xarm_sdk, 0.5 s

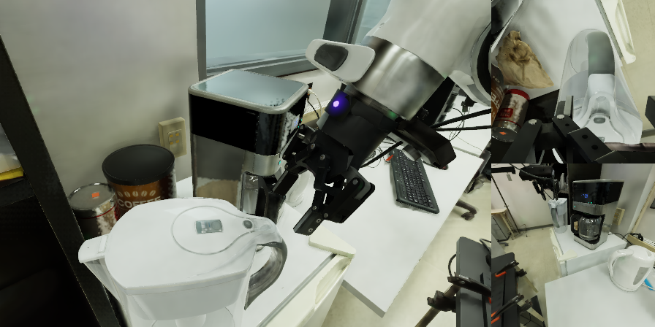R 522 268 410, 26 32 -91, -78 63 0, 72. Camera 430 525 650, 46 -70 -55, -80 -59 7
arm.set_servo_cartesian([521.6, 268.3, 409.8, -179.9, 24.2, -128.9])
arm.set_gripper_position(694)

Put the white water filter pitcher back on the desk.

arm.set_servo_cartesian([524.5, 270.6, 409.9, -180.2, 23.8, -128.8])
arm.set_gripper_position(696)
